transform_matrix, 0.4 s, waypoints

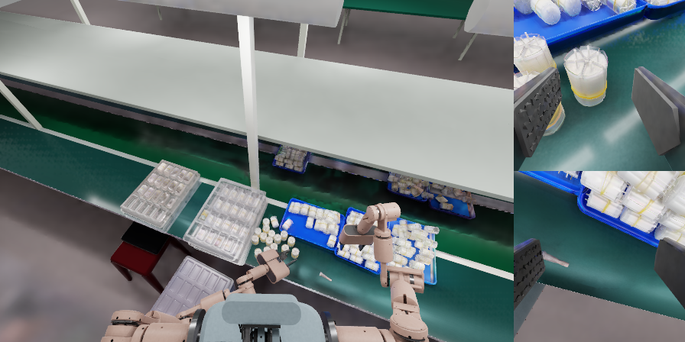R 417 -422 187, -1 -1 -100, -1 -100 1, 82. L 414 -144 68, 50 -71 -50, -82 -57 -1, 52. Camera -53 -9 1343, 63 3 -77, 2 -100 -3
right matrix: 1.000 -0.009 -0.011 0.417 -0.009 -1.000 -0.013 -0.422 -0.011 0.013 -1.000 0.187; gripper: 0.082
left matrix: 0.272 -0.824 0.496 0.414 -0.414 -0.566 -0.713 -0.144 0.869 -0.012 -0.495 0.068; gripper: 0.052

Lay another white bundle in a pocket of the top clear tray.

right matrix: 1.000 -0.009 -0.010 0.417 -0.009 -1.000 -0.013 -0.422 -0.010 0.013 -1.000 0.187
left matrix: 0.280 -0.822 0.496 0.418 -0.404 -0.570 -0.715 -0.152 0.871 0.000 -0.492 0.047
